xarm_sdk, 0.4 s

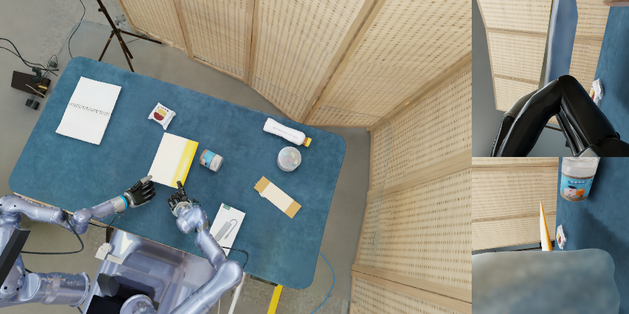R 445 -50 126, 91 37 -18, -19 -1 -98, 34, tips -13 96 114, -29 123 140, -29 80 83, -46 75 78, -61 73 66. L 442 62 126, 96 -15 23, 22 -11 -97, 8, tips 11 97 108, 33 107 138, 31 75 86, 43 76 68, 56 77 54. Camera 321 -333 1385, 23 8 -97, 32 -95 0
right.set_servo_cartesian([445.1, -50.0, 126.3, -100.5, 3.9, -68.6])
right.set_gripper_position(272)
right.move_thumb(-12.5, 96.5, 113.9)
right.move_index(-29.1, 123.0, 139.6)
right.move_middle(-28.8, 80.5, 83.0)
right.move_ring(-46.5, 75.1, 77.7)
right.move_little(-61.1, 73.0, 66.1)
left.set_servo_cartesian([441.9, 62.3, 126.5, -76.5, -4.1, -100.0])
left.set_gripper_position(67)
left.move_thumb(10.8, 97.3, 107.9)
left.move_index(32.5, 107.0, 137.7)
left.move_middle(31.5, 75.5, 86.3)
left.move_ring(42.5, 75.7, 68.1)
left.move_little(56.2, 77.2, 54.1)

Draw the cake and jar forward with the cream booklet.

right.set_servo_cartesian([440.3, -55.7, 126.3, -100.5, 3.9, -68.5])
right.set_gripper_position(366)
right.move_thumb(-12.8, 95.8, 115.0)
right.move_index(-29.0, 124.4, 140.0)
left.set_servo_cartesian([441.9, 62.3, 126.5, -76.5, -4.1, -100.1])
left.set_gripper_position(0)
left.move_thumb(10.8, 97.3, 108.1)
